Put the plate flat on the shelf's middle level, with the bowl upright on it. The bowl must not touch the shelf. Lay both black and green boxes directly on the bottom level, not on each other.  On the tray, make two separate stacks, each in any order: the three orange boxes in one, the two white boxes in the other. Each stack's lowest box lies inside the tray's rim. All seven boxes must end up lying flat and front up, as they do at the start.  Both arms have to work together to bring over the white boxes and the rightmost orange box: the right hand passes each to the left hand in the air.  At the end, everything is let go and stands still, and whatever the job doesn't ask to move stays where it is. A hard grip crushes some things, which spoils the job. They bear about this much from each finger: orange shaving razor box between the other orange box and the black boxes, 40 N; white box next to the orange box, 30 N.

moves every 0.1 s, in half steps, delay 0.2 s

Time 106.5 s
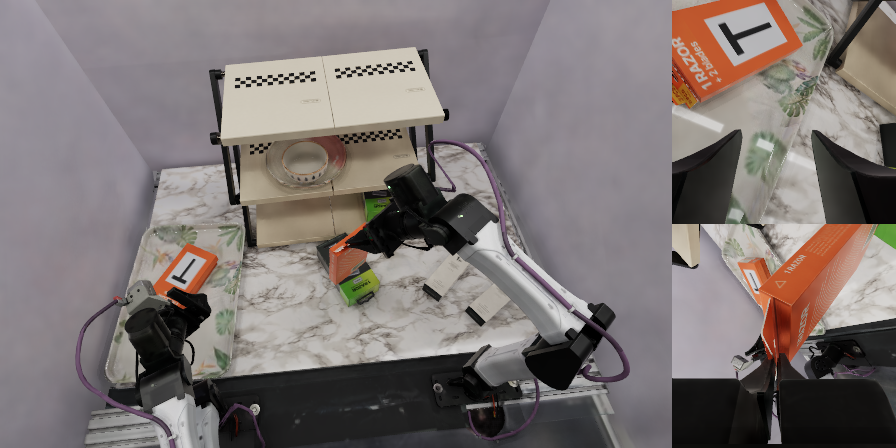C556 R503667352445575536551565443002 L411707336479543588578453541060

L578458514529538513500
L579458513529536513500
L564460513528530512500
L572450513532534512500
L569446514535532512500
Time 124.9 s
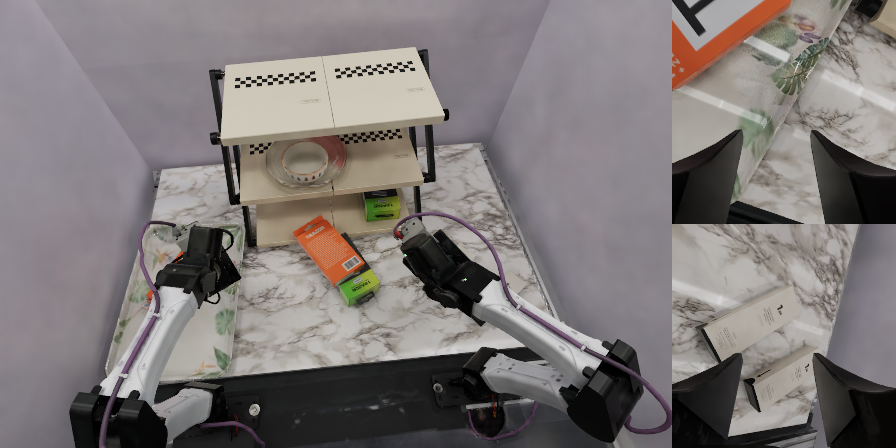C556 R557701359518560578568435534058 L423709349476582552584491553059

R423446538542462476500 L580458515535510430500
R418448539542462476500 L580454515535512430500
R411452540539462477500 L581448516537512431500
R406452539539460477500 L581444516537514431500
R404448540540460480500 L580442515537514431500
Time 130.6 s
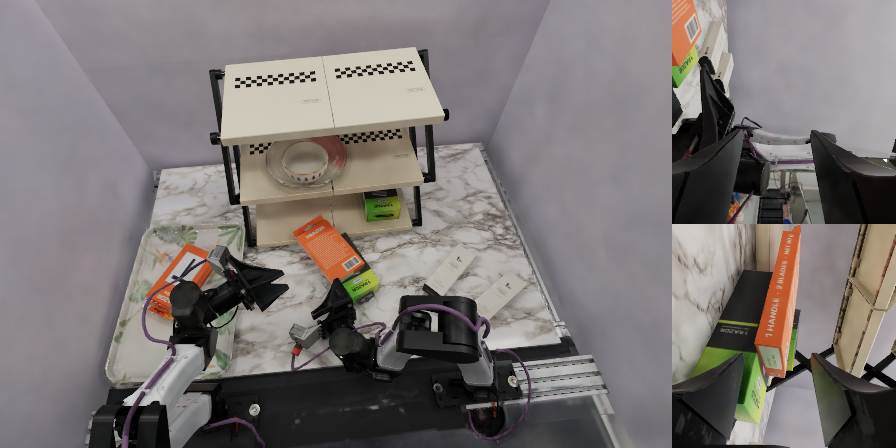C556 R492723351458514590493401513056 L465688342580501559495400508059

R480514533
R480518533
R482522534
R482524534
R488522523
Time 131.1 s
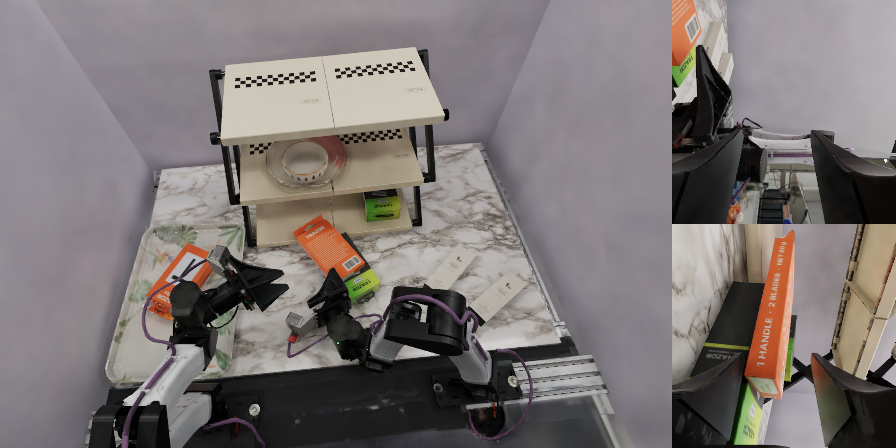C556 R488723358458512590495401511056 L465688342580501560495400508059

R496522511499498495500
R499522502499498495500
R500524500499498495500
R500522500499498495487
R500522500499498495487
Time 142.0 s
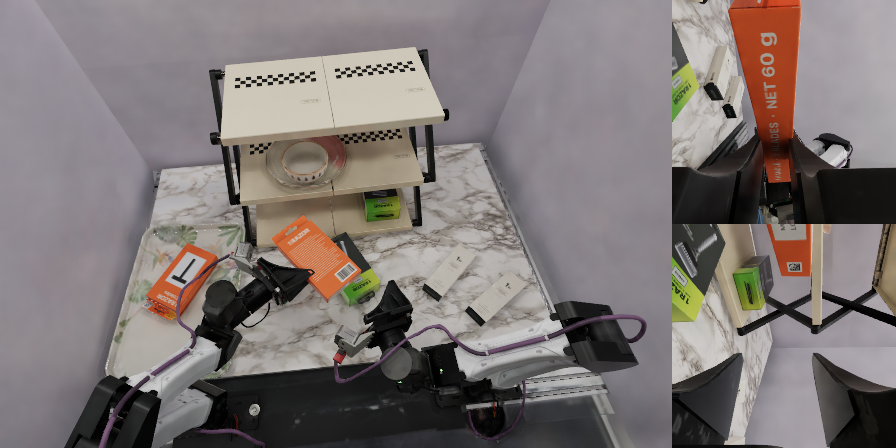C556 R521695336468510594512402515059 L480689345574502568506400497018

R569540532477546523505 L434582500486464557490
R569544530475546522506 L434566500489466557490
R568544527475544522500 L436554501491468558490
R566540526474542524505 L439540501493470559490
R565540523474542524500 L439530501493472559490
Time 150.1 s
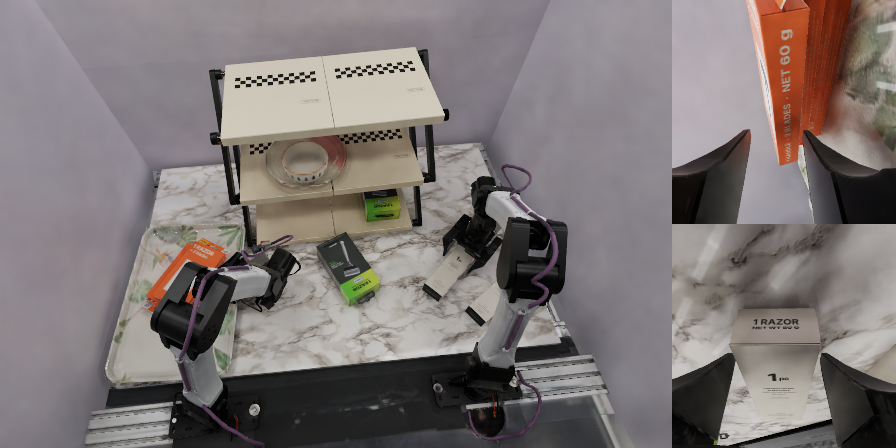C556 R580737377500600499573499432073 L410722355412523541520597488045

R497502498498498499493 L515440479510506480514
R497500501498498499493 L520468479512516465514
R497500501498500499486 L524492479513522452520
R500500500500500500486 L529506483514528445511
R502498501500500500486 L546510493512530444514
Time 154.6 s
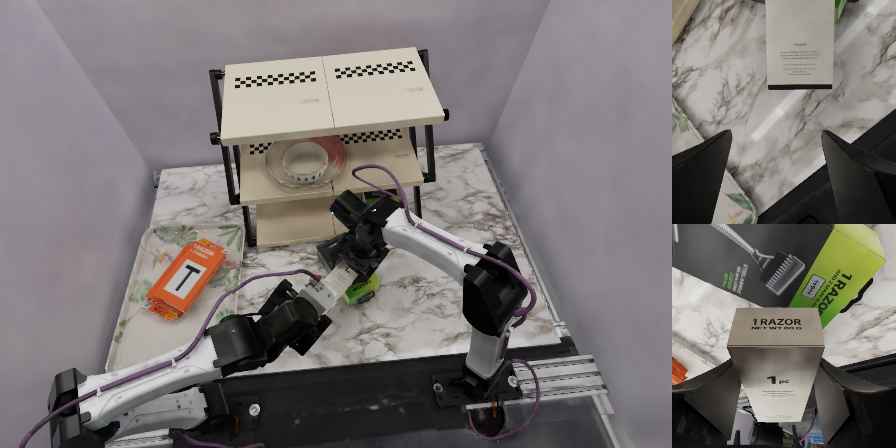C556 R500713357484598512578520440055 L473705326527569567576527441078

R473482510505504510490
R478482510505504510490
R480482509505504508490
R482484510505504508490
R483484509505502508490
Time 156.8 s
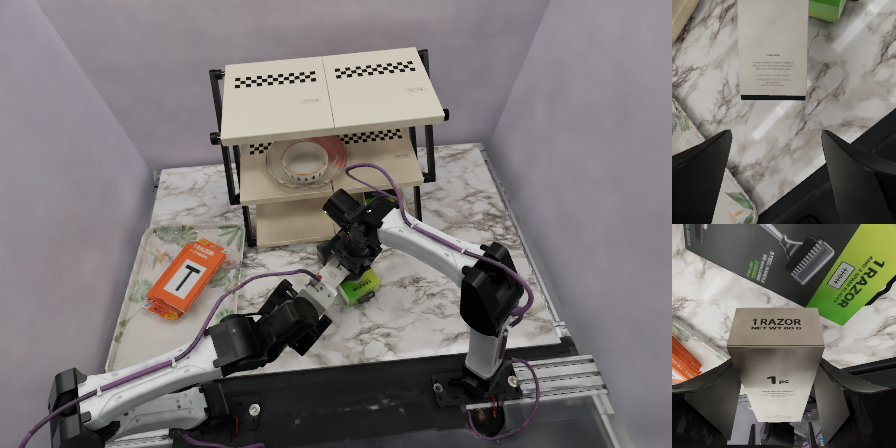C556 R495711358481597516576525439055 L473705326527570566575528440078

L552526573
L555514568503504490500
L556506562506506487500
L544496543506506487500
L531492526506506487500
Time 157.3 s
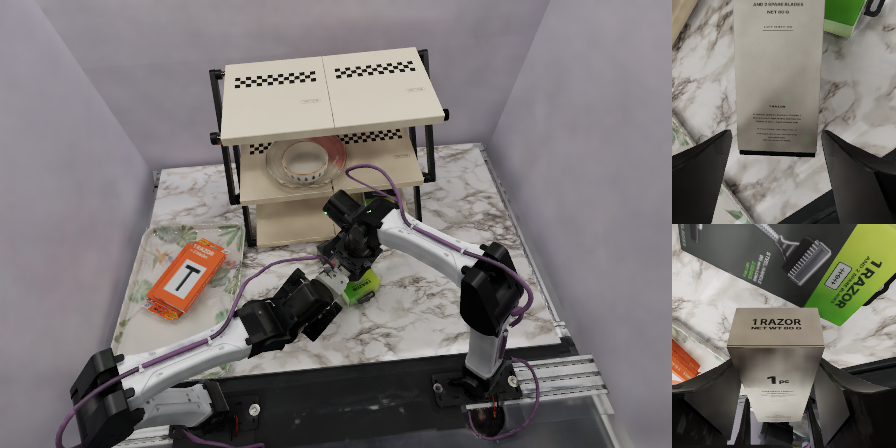C556 R495712357481597515576524439055 L477712335521573565575530442078

L522488513506504490500
L515488509505504491500
L512490507504502493493
L510492506503502495493
L509494505501502494486
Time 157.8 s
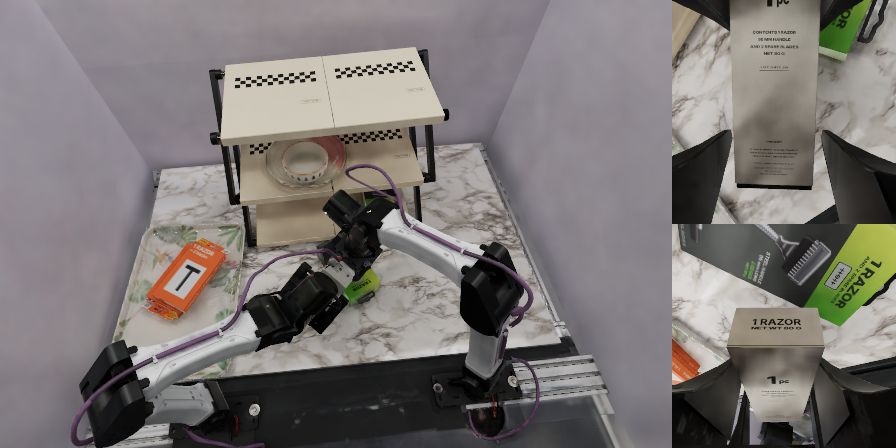C556 R495712357481597515576524439055 L482712339525571566576529441078

L505496503500502496486
L502498504499500497486
L499498502500500500486
L498500499500500500486
L501500498500500500486
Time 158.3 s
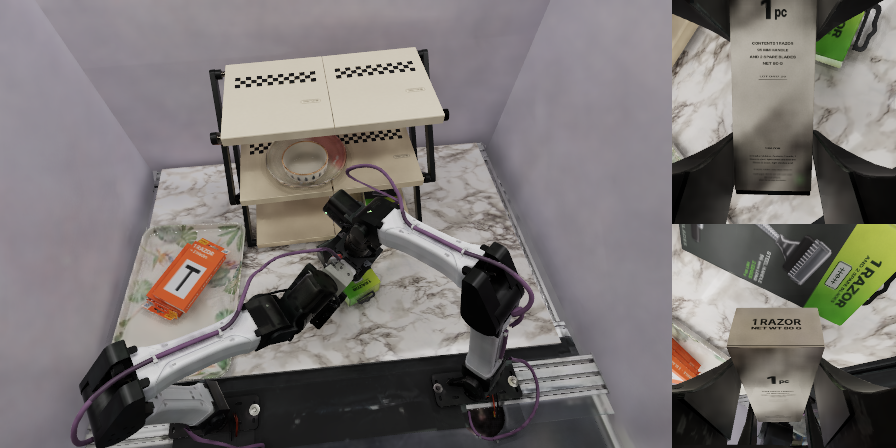C556 R495711357481597515576525439055 L483711340527570566576527440059

R499498502500500500514 L501500498500500500493
R499498502500500500511 L500500500500500500493
R499498502500500500520 L500500500500500500493
R501500503501500498510 L498498499
R501500503501500498507
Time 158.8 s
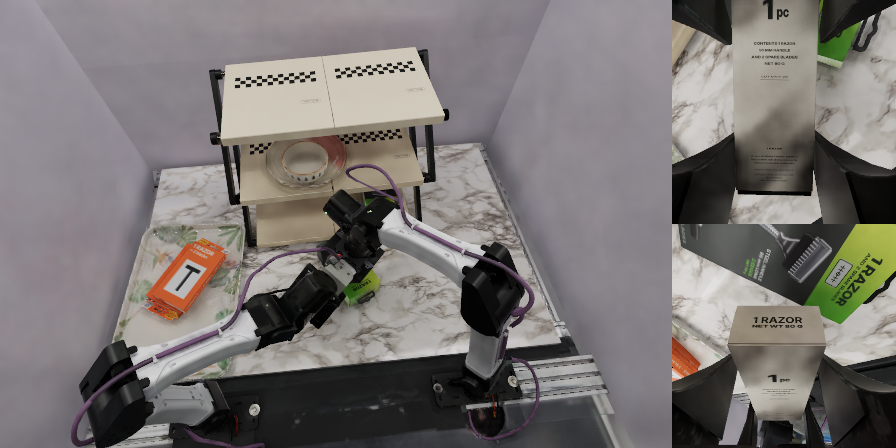C556 R495711357480597515576525439067 L483711340527570566576527440056

hold
R505470499
R510442495
R511430493
R529424487 L488500477
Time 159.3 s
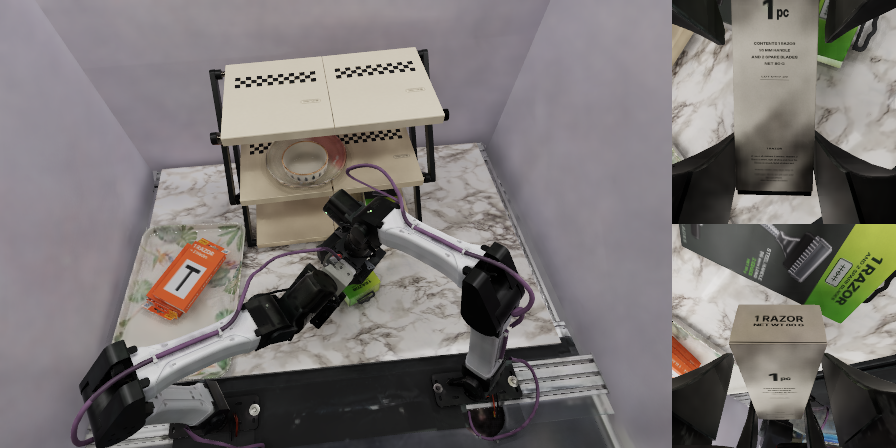C556 R495710357480597515576525439075 L483711340527570566576527440056

R549428481 L478500452
R562428479496500495500 L468500434500496500490
R579446478498500492500 L450506440500484500490
R596464481500502488500 L435514456499470502490
R605482477502502485500 L426522472499458502490
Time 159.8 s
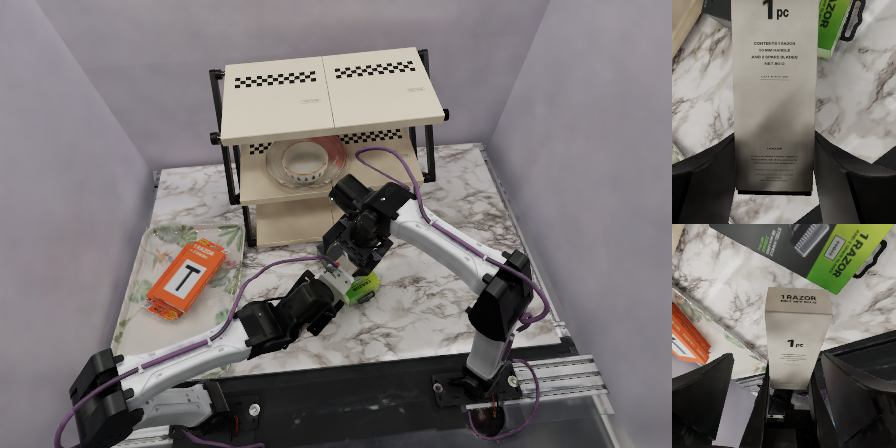C556 R497696356478596517575528440075 L482710336530569566574526439056

R582502480500500484500 L438524483500464504490
R582526484506502475500 L439520489501462503490
R583544490510504471500 L440516492502462501490
R594558491513508466500 L434516493502456501490
R602550498521512466500 L429516490503454502490
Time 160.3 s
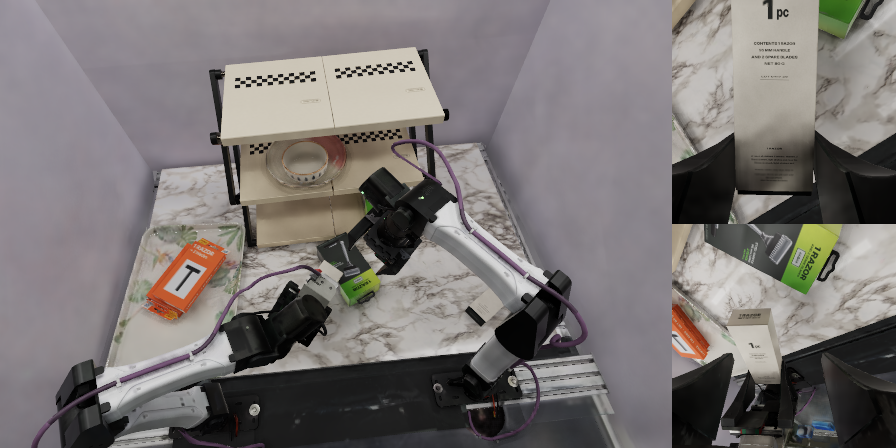C556 R511688353479595522574530440075 L475709330523568569583524449056

R599540506527512467500 L426516491503452502490
R597540509527512467500 L426516491503454502490
R599544511526514464500 L424516491503452502490
R600546512525514462500 L422516490505452503490
R599546511524514461500 L424516491504452505490
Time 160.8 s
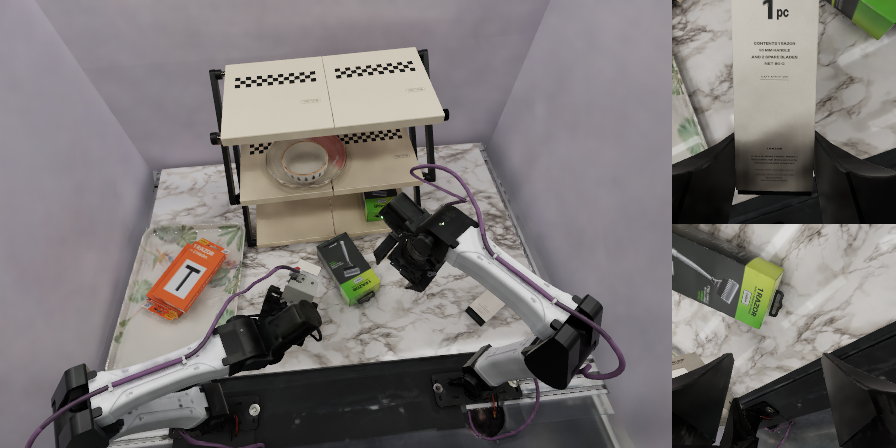C556 R530696348498595532575523438075 L467709328509567573594520471056

R602544510524516461500 L422516490504452505490
R604542509524516461500 L419514491504452505490
R603540508522516460500 L419510491506452506490
R605538507522518460500 L415508493506450506490
R605538507520518459500 L415506493506450506490
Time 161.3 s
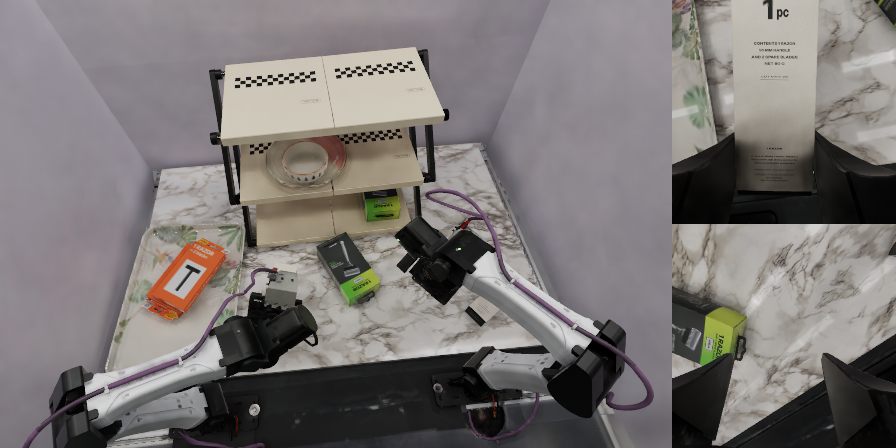C556 R544702347515589543574518436075 L460710327496568573598517491056

R604538506519516458500 L418506493506452506490
R605536505519516458500 L418502493508452507490
R606534503518516455500 L419500491508452507490
R604534502517516456500 L419500491508454507490
R607532501516518454500 L419498491508454507490
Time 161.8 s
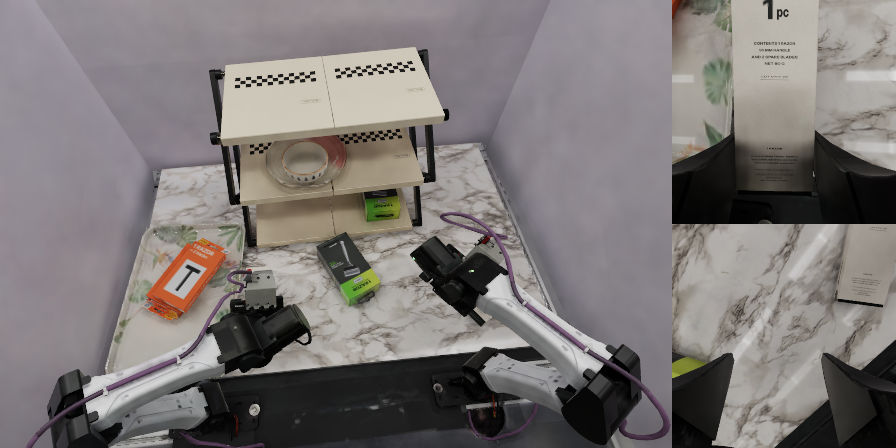C556 R562709345536579550570513430075 L450711325478569570598513518056

R608532500515518453500 L419496491506454509490
R603528499513518454500 L419496491506456509490
R604526497513516454500 L414496488505452510490
R604524497515516453500 L409496487506448509490
R582518500510512460500 L423494489505458510490
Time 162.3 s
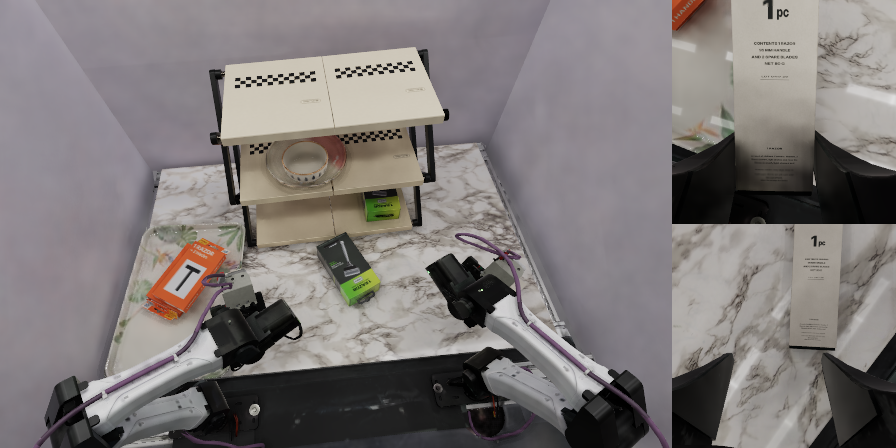C556 R579716343555566552564507424075 L440712324464569562590509542056

R553506504505508468500 L420494485505456510490
R527496509500504477500 L417496483503454511490
R520498505497504482500 L405496480504446509490
R520502498496504484500 L401496475502442508490
R520502498495504485500 L404498473500444507490
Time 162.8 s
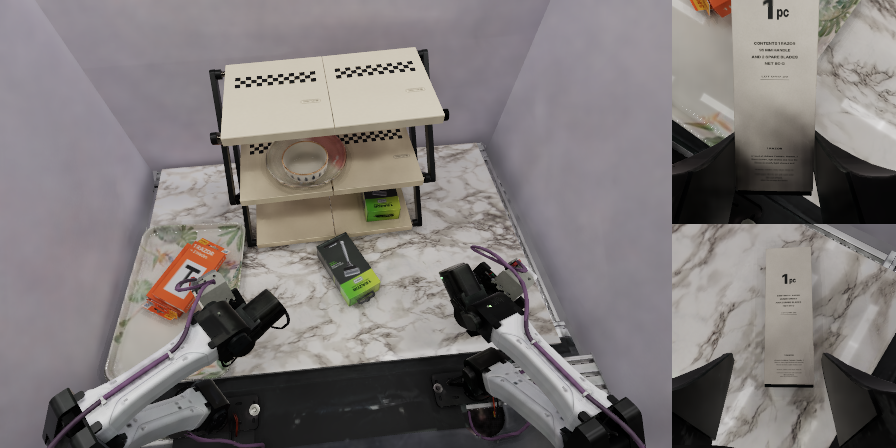C556 R589718343564554554561506421075 L430712324450570552575504566056

R519502495495504485500 L406500469498444508490
R516504496496504488500 L409504469494444506490
R512506496496502491500 L413504466492446505490
R507504497 L420506466492448502490
L425506469494450499490
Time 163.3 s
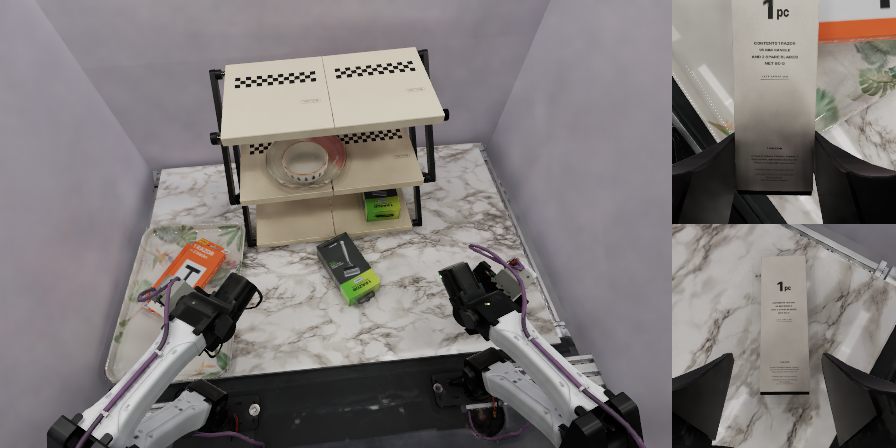C556 R591718343568551552561501420075 L414711322436570533545499589056

L437524473495456497490
L445540479495460497490
L467562485491478499490
L483582482488490500490
L493590484487498502490
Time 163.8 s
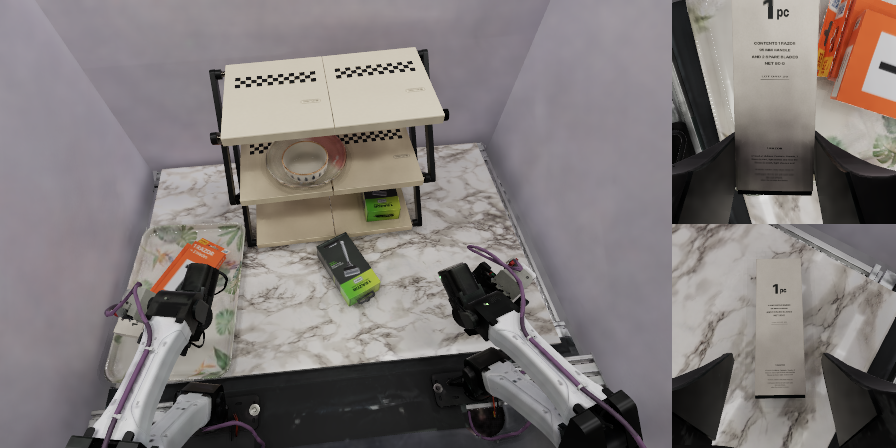C556 R591719343569550552560499420075 L401712319431571512513495599056

L497586486490500501490
L495562490492498502490
L495554490492498502490
L494548487492498502490
L492548481491498504490
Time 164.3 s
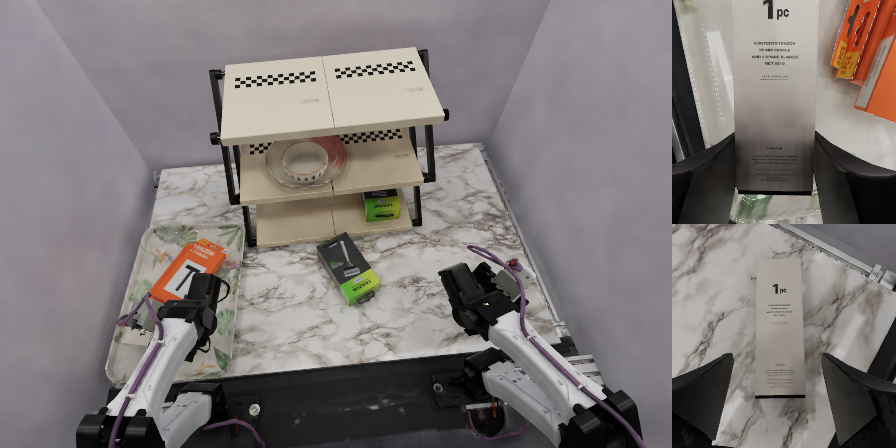C556 R591719343569550552560499420075 L400725319432572509510497599056

L493548477488498504490
L493542477488498504490
L493538477488498504490
L493530477488498504490
L492528474488498504490
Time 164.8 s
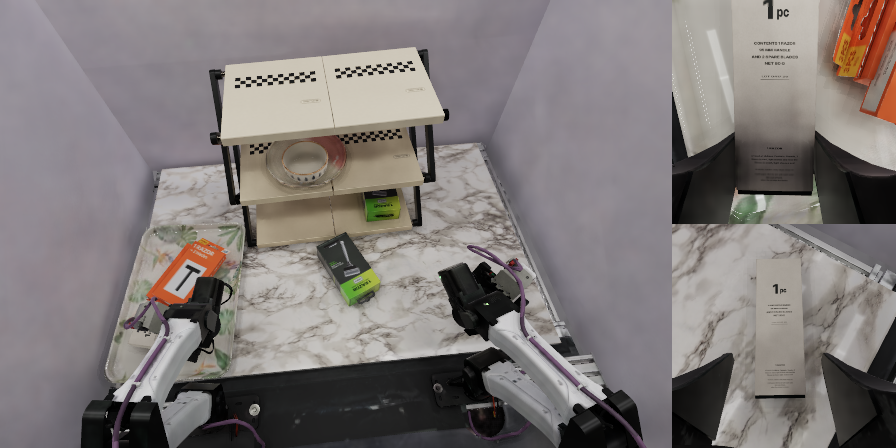C556 R591719343569550552560499420075 L400731320432572510510496599056

L492530474488498504490
L493534470486498503490
L493534470486498503490
L493526470486498503490
L493520470486498503490
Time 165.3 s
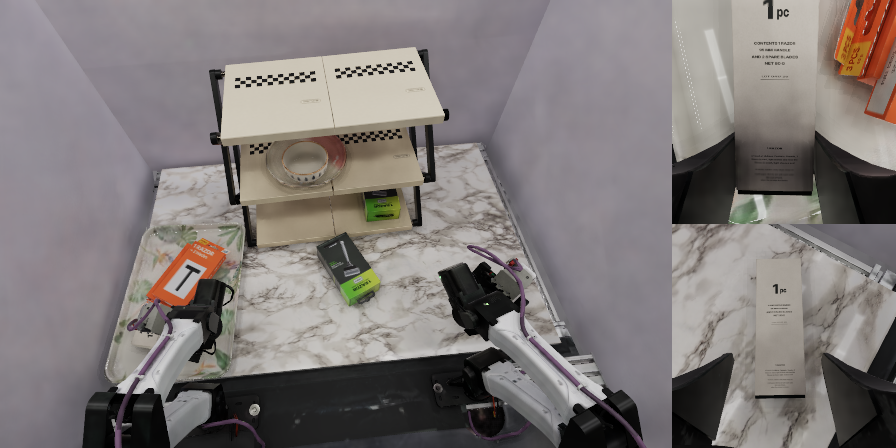C556 R591719343569550552560499420075 L400734321432572511510495599056

L493518470486498503490
L494516468486498503490
L492518467485498505490
L493514470486498503490
L493508477489498503490
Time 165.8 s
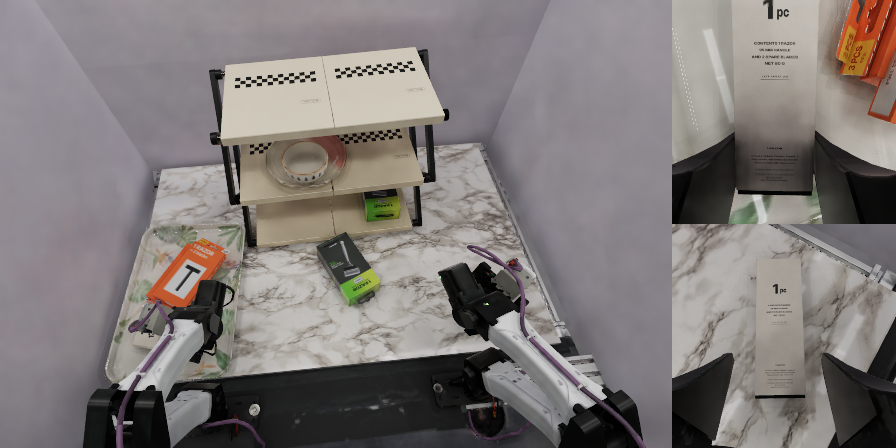C556 R591719343569550552560499420075 L400736320432572511510495599056

L495504481491500504490
L496504484492500502490
L497502486493502503490
L497502489493500503490
L497502489495500501490
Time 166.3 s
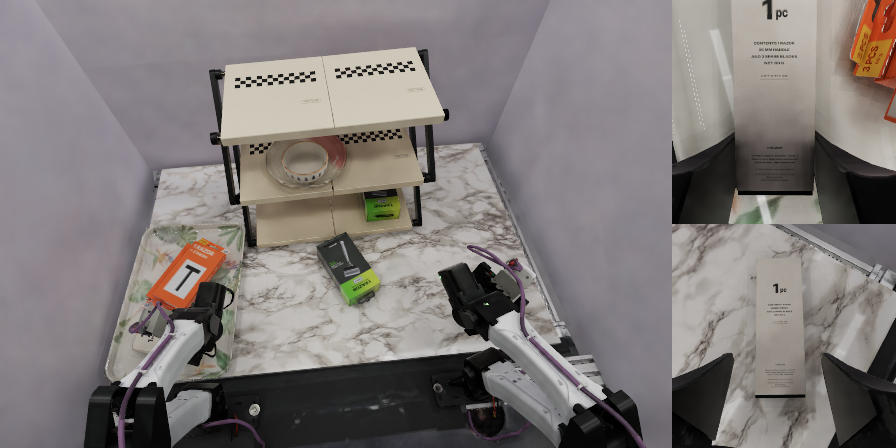C556 R591719343569550552560500420075 L400737319431572509509497600056

L500502493
L503502495
hold
hold
hold
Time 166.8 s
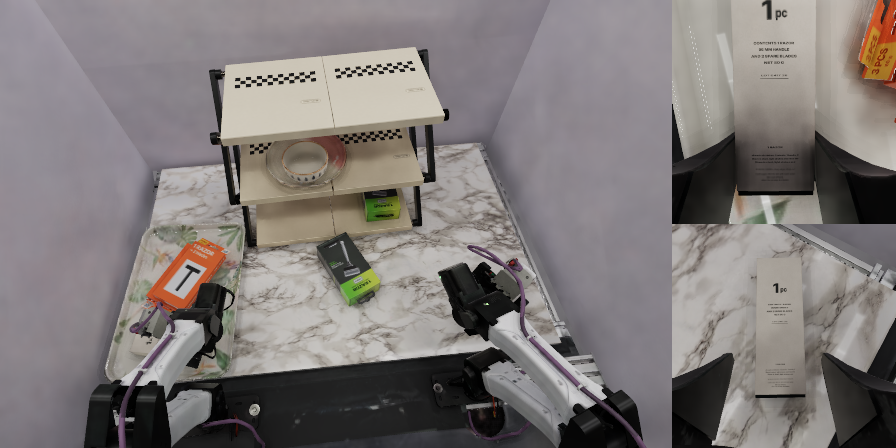C556 R591719343569551552560500420075 L399737317430571507509500600056

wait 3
R501528498 L502500501501502498517
R503556499 L502500501501500498517
R503582499 L502500501501502498515
R501588505 L505502508
R496576514 L509488508
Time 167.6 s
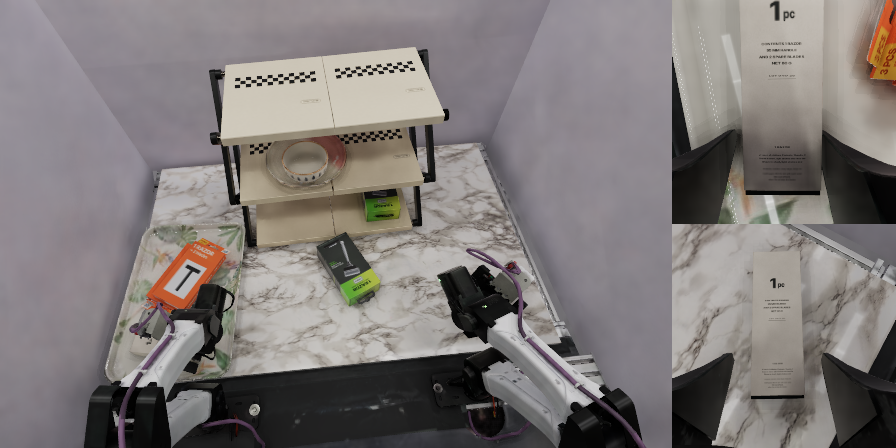C556 R592723342569551551560498420075 L399737316430571505509502600070

R494562517510498503500 L516474508
R492536521511498504500 L519458507
R492514521511498504500 L522444511
R496508511 L517426515509496501500
R498506503 L515418514509494501500
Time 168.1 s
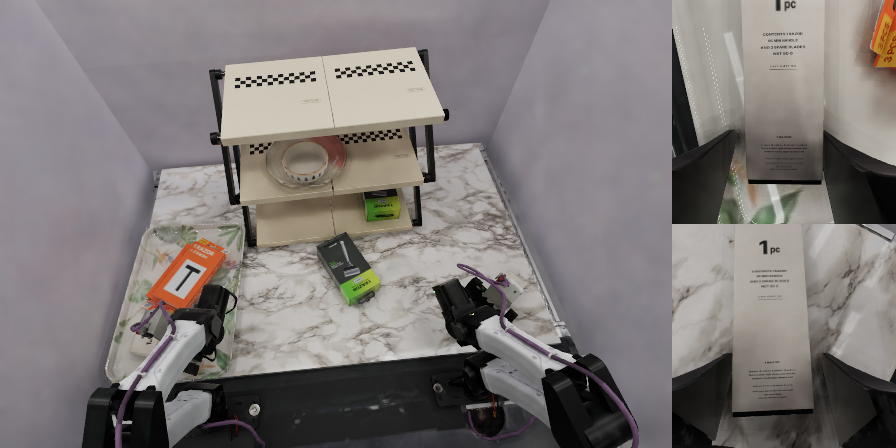C556 R592737342570550551560497420075 L401736315431572505512504599071

R500506500 L512412507508494502500
R501506498 L511408504508494502500
R502506497498500499493 L514402504508502502500
R502506497498500499493 L519394504506508501500
R502506497498500499489 L512416503505506503500
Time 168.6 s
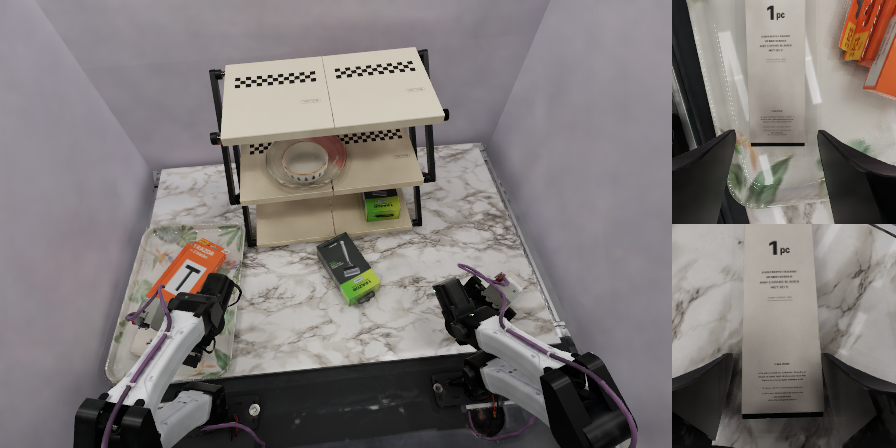C556 R591737344569550552561499421075 L405723317431572506512503599071

R502504497497500501486 L517440506503520502500
R499504497499500502486 L524464507503532502500
R499504497499500502486 L532470517506546501500
R498504496497498501486 L537474524506552501500
R498504496497498501493 L536478526506554501505
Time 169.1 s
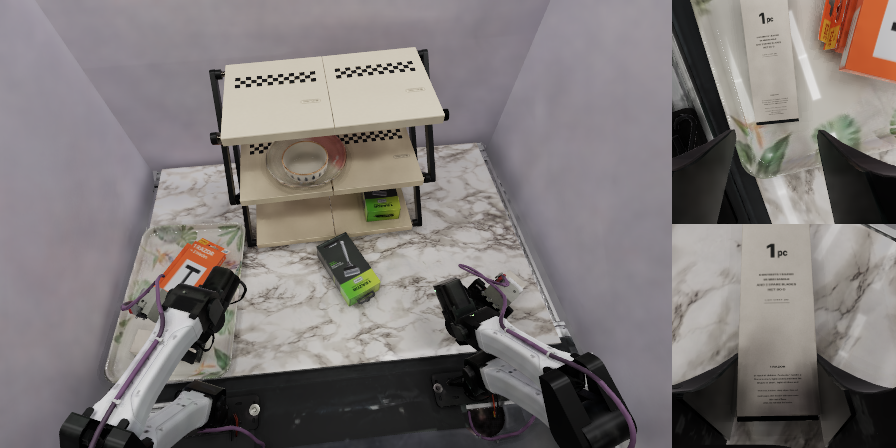C556 R592737344569550552560499420056 L409712317433573515524502597071

R498504496497500501493 L535482528503556502505
R499476495497500501493 L536486529506554501505
R499444495 L537486532506552501500
R499432497 L533488531506542501500
R499410502500498500490 L530488532507538500500
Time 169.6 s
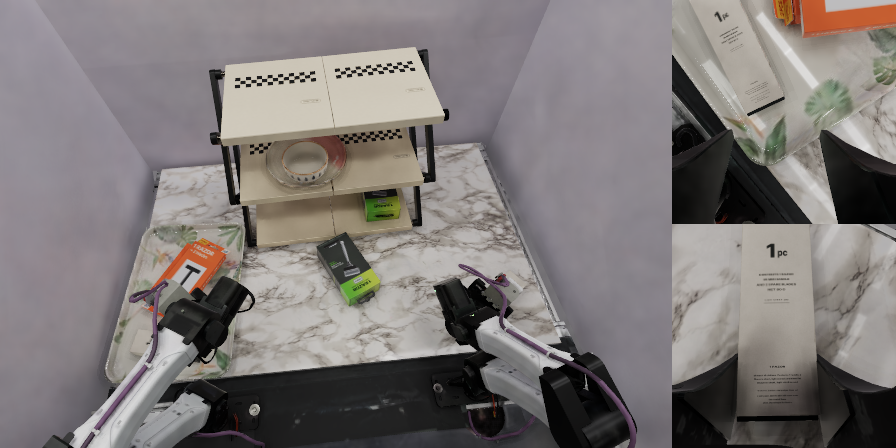C556 R592737344569550552560499420056 L415710318441573534552503585076

R498394508 L531486530508538498500
R499384509503498495490 L533486531508540498500
R482400510506482494490 L540482534511546497500
R466424510507466492490 L546482537509552496500
R453450509505452491490 L550482537509556496500
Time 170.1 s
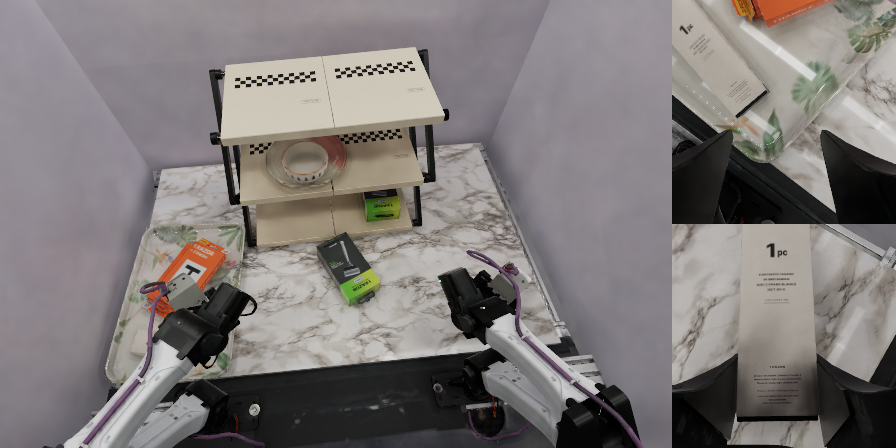C556 R591726343567554551562499421056 L420710320451574547572504570077

R448458513505448491490 L552480541509560496500
R446464516504448493490 L555480540511562497500
R445468518504448493490 L557478541512564496500
R441474520506446494490 L559476542512564496500
R437472523509446496490 L560474543513564494500
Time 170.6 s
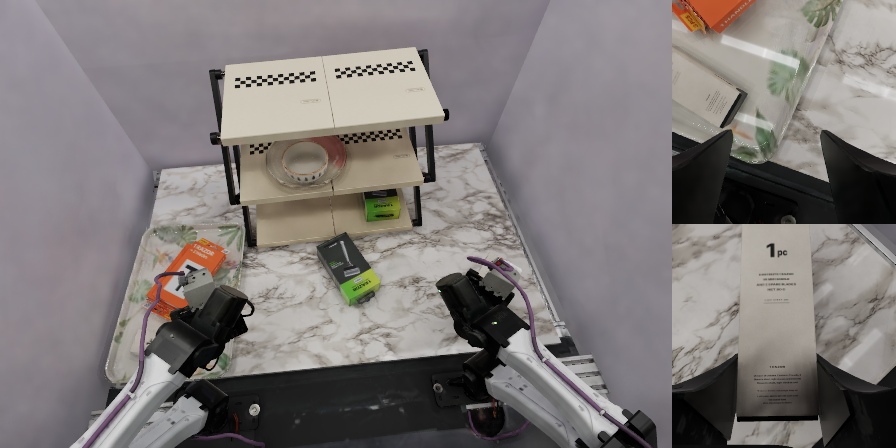C556 R580718343548554570583500444056 L427710323470575559591504541077

R433468525513444498490 L562472544513564494500
R430464528512444500490 L560472543514562492500
R427464528513442501490 L562470544514564492500
R424462529514442504490 L562468544515564490500
R422462528516440505490 L564466545515566490500
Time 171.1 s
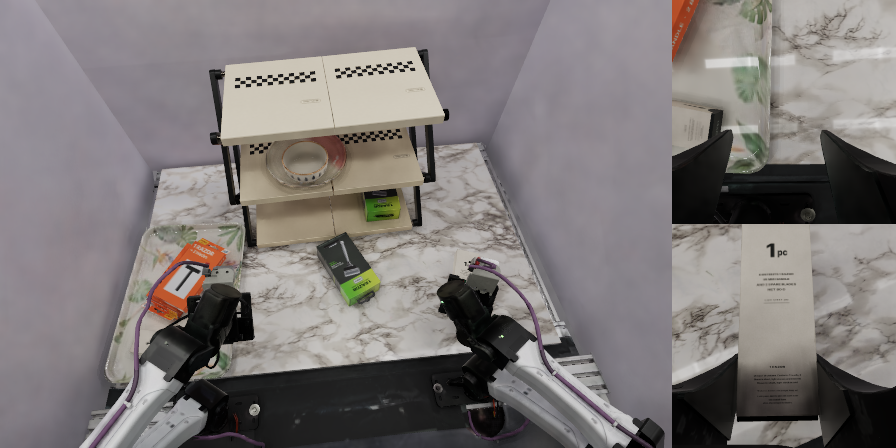C556 R570719344523556580597497474056 L435710325494577564600503505077

R420458529516440505490 L564466545517566491500
R419454530517440506490 L566466545517566491500
R419452530518440509490 L566462545518568490500
R418450532518440509490 L565456546521566489500
R418452532518440509490 L566452549522566487500
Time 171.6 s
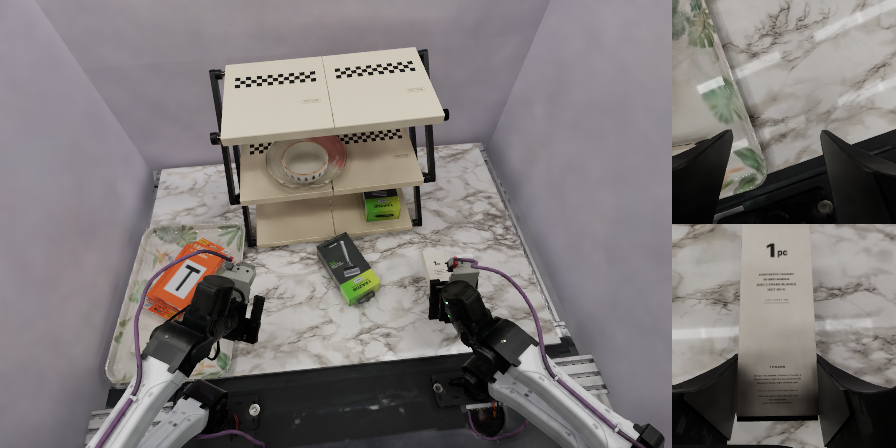C556 R558719344493558581599497510056 L442711327518579559596500471077

R413450532520438510490 L568444550524568487500
R413446532521438512490 L568438553525568485500
R412438533522436513490 L567438552526568483500
R412436533524436514490 L567438552526566483500
R408428536526436515490 L566440549525566485500
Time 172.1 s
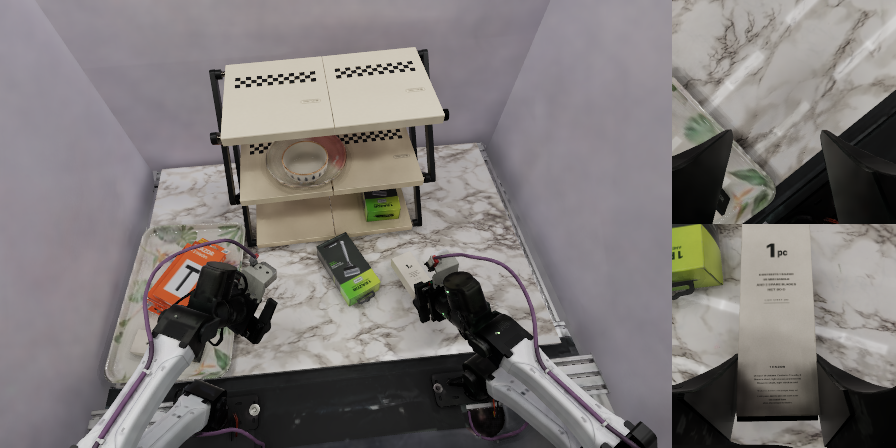C556 R547721344466561571590500543055 L450712329539581545579495439077

R406418539529436518490 L566442549525568485500
R406408544533436520490 L560446543524564484500
R401404543533432522490 L554450538521560485500
R400404542535432523490 L542456528520542486500
R401408541533430522490 L530458523519528488500
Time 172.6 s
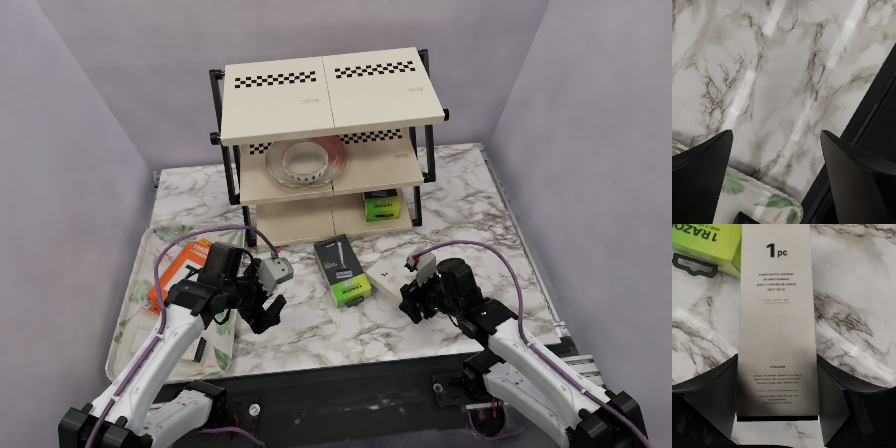C556 R536723344445565552572505570055 L458709333556578529552493415077

R402408539534432525490 L523460521518516490500
R402408539532432524490 L518460520516510489500
R405412538532432524490 L519460523515508490500
R406416536530432523490 L519460523513506489500
R409422531528432524490 L515466521512504491500
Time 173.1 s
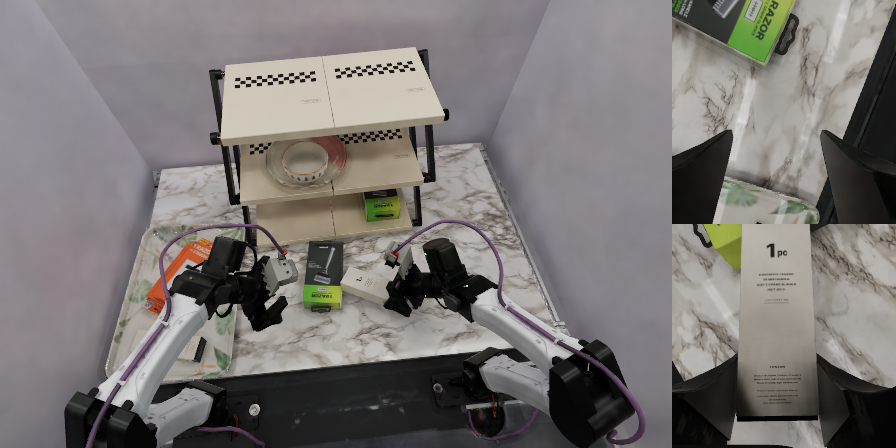C556 R524721345427562528543510590055 L460709334561576522541495409077

R411430523524432522490 L511480513509502494500
R415438514521432520490 L506494509505502496500
R418444509517432518490 L503496507
R436448506518448516490 L501498505
R442450503516452516490 L500500504
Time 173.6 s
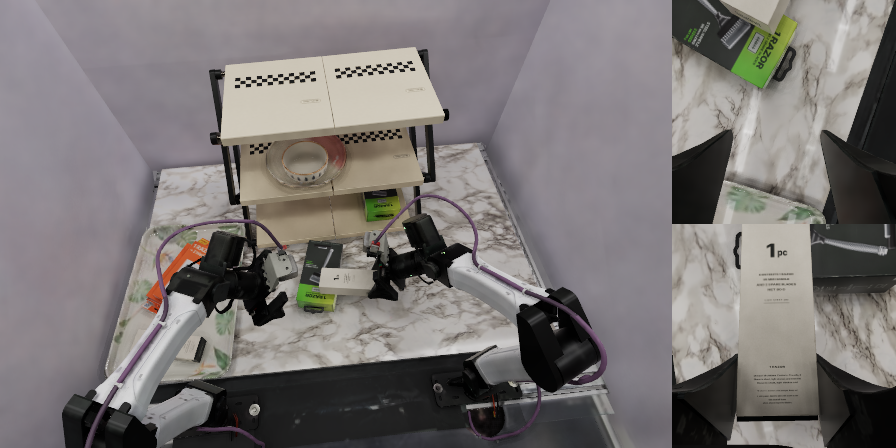C556 R512716350418557502509509599055 L462704336564573524538497408077

R450454498514456515490
R448452501512458514490
R452456502512464514490
R459458499510468515490
R462458498508470514490
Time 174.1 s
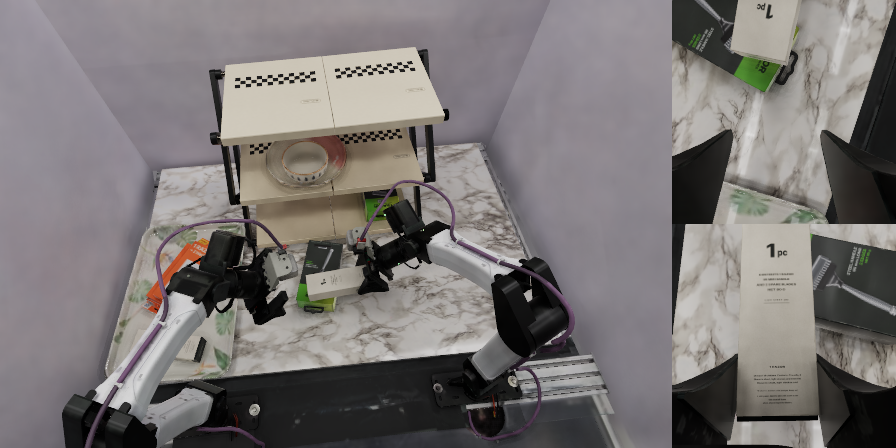C556 R505715350418555484485507599055 L463704336565572525538498407077

R460458501508472514490
R460458501508472514490
R462460498508474514490
R469460498507478516490
R473460498507484516490
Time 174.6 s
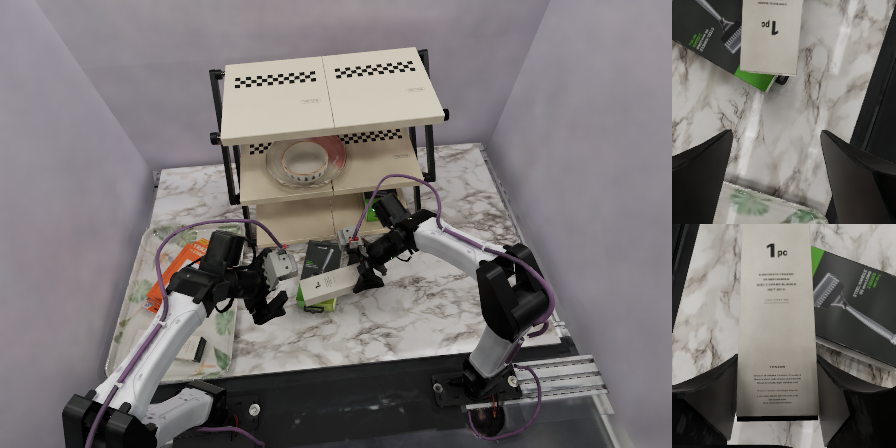C556 R501714351421555473472507596055 L463704336565572525538498407077

R478460498507488516490
R477458500507490516490
R475458503507492516490
R475458503507492516490
R476462504506494513490
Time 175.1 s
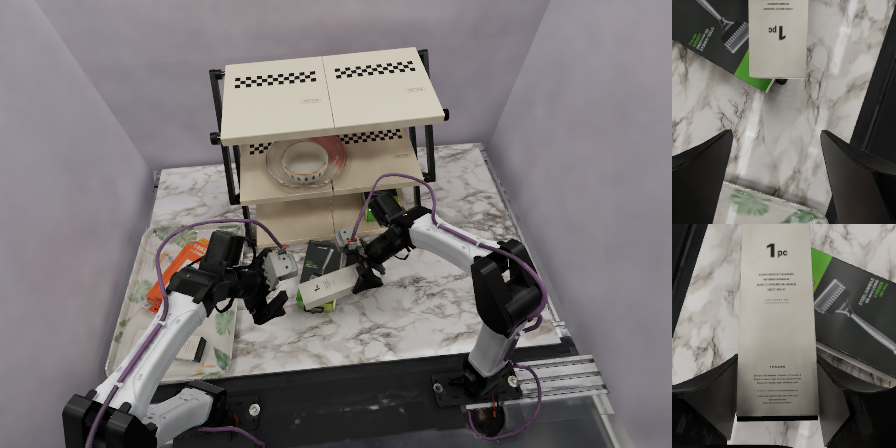C556 R500714350422555469467507594055 L463704336565572525538498407077

R486476501504496509490
R494490499
hold
hold
hold
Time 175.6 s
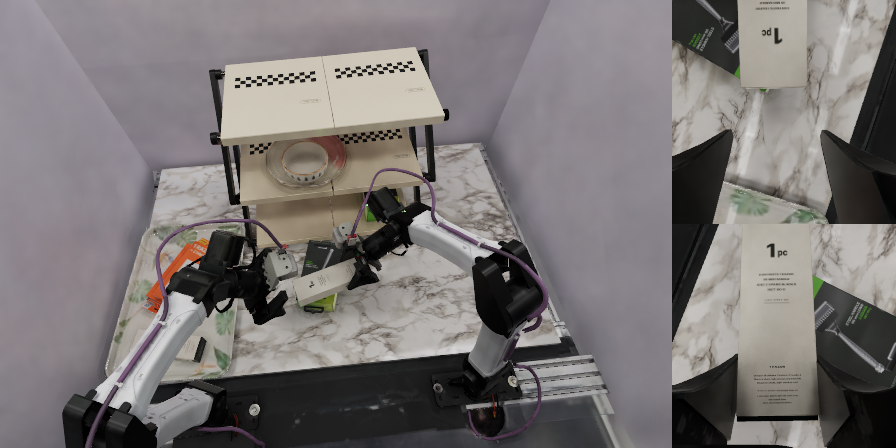C556 R497710350420551468464502593055 L463704336565572525538498407077

hold
L521510508
L542518519
L562528528
L573530534
L566526538503494499500
L558522535504490498500
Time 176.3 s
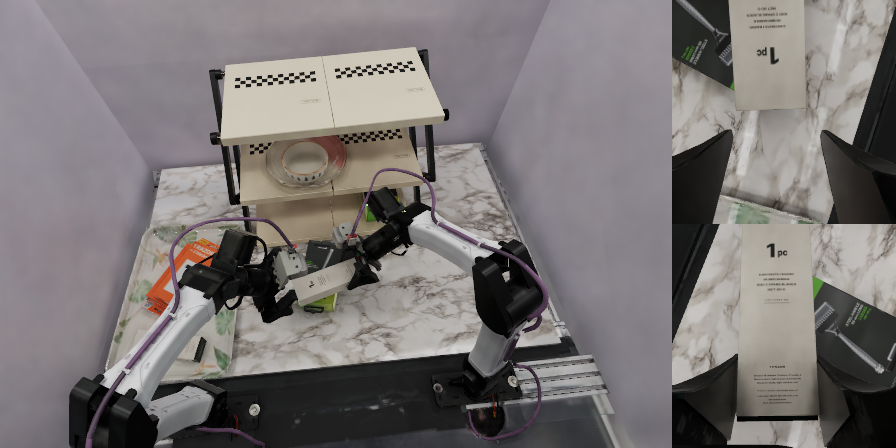C556 R497710350420550468464502593055 L468707338565573522535497407077

L539510528505490499500
L523500521505492499500
L509496512504492498500
L505496508504494498500
L505498508503496499493
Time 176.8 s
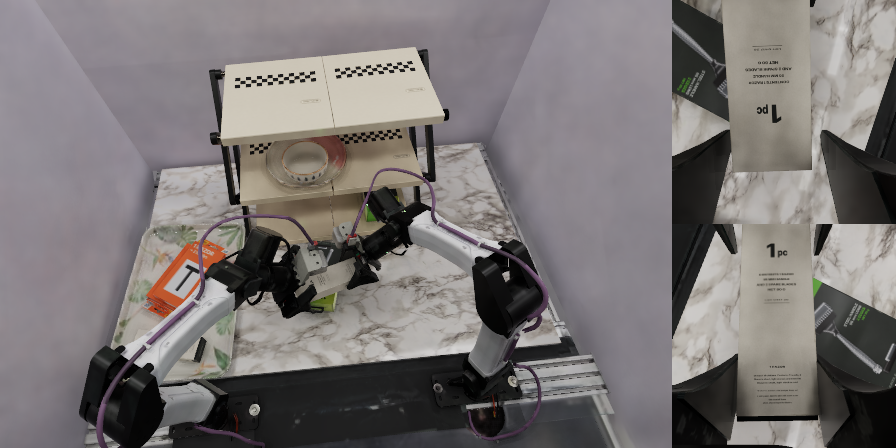C556 R497709351420550468464502593055 L476711342564573523536497407077

L504498505503496499493
L503500502502498501486
L503500499500498500486
L501502498500500500486
L500502500500500500486
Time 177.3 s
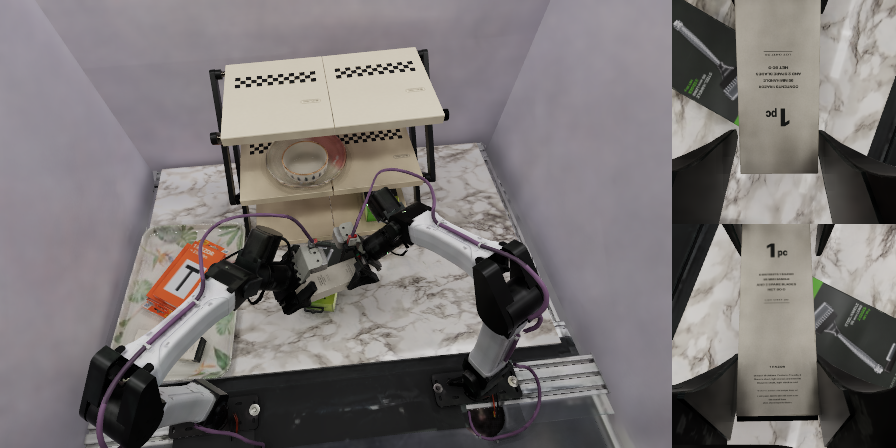C556 R497709350420550468464502593055 L477710343564572526538498408065

L498502499500500500486
L498500499500500500486
R501500498499500497514 L498500499500500500493
R501500498498500499510 L498500499500500500493
R501500498498500499519 L498500499500500500493
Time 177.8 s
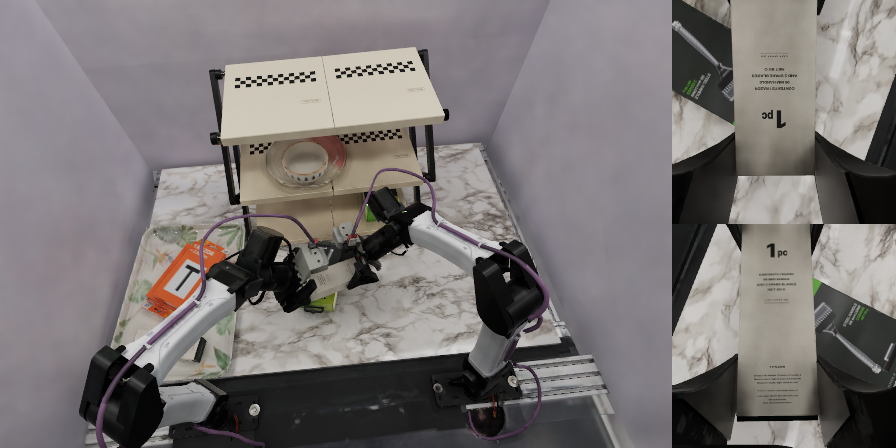C556 R497709351420550468464501593056 L477711343564572525539498408056

R503502499498500499510
R503502499498500499508 L502494501
L502494501
R521480508 L503494499
R539458517 L503496499
